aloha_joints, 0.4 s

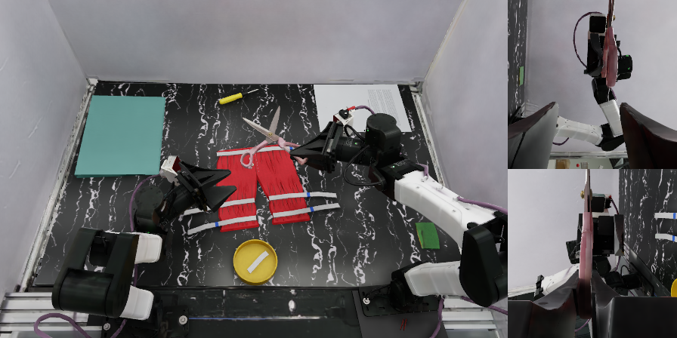R joints 17 75 44 15 -46 80, 296 -67 244, 44 88 -20, -9 -18 -98, 9. L joints -12 83 14 72 43 -103, 267 100 193, 56 -82 6, 13 16 98, 60. Camera -171 92 945, 52 -7 -85, -10 -100 2
[-0.212, 1.446, 0.247, 1.253, 0.749, -1.800, 0.65, 0.301, 1.312, 0.765, 0.270, -0.800, 1.393, 0.10]

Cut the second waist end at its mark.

[-0.318, 1.520, 0.377, 1.261, 0.643, -1.810, 0.55, 0.301, 1.315, 0.766, 0.273, -0.790, 1.388, 0.00]
